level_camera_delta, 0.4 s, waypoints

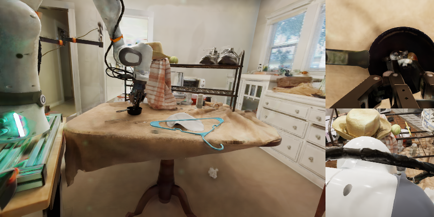R -145 207 852, -15 99 8, 52 1 85, 17. Camera 256, 1 24 97, 100 -6 0

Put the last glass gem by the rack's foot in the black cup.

R509501506501500500483
